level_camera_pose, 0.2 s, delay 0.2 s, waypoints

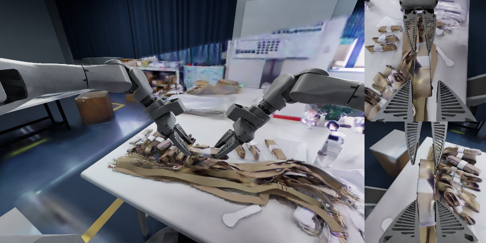R 149 399 499, -57 82 8, 7 -5 100, 41. L 21 381 504, 57 82 -4, -14 5 -99, 61. Base. Camera 608, 0 46 89, 100 1 0
R537600375443582508507495600041 L505595376557582496486505401061 B500500500

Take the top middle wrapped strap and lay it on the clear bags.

R551601379445582516521495598030 L502590376558582496487505401062 B499500500
